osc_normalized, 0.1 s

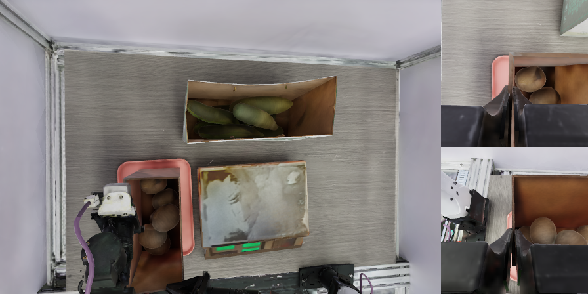R 130 214 252, -3 95 -32, 100 3 0, 4. L 338 313 219, 74 1 -67, 3 -100 1, 4. Camera 455 204 852, -1 -17 -99, 0 -99 17

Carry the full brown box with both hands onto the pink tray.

[0.007, 0.003, 0.065, 0.025, -0.004, -0.003, 0.00, 0.003, -0.007, 0.027, -0.012, -0.013, -0.003, 0.02]
